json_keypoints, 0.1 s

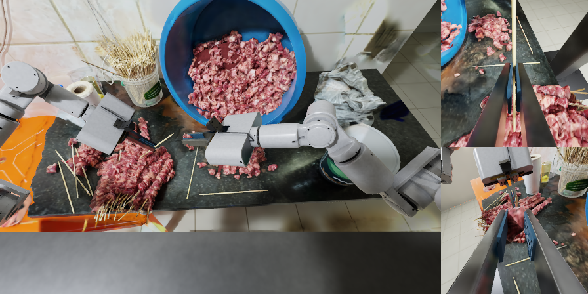R 394 83 253, 26 88 -41, 92 -36 -18, 17. L 430 216 167, -12 -74 -66, -98 18 -1, 3. Base. Head 0 56. Camera 61 2 710, 56 0 -83, 0 -100 0
{"right": {"points": [363.0, -22.4, 301.8, 377.1, 89.2, 256.3, 410.9, 76.1, 249.4]}, "left": {"points": [445.3, 304.9, 246.3, 419.3, 218.3, 166.6, 441.5, 214.3, 166.9]}, "base": [0.0, 0.0, 0.000], "head": [0.000, 0.976]}

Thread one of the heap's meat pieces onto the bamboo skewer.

{"right": {"points": [366.3, -16.3, 304.0, 387.4, 92.7, 257.0, 407.2, 84.9, 253.0]}, "left": {"points": [445.4, 305.0, 246.2, 420.5, 218.1, 166.5, 440.2, 214.7, 166.7]}}
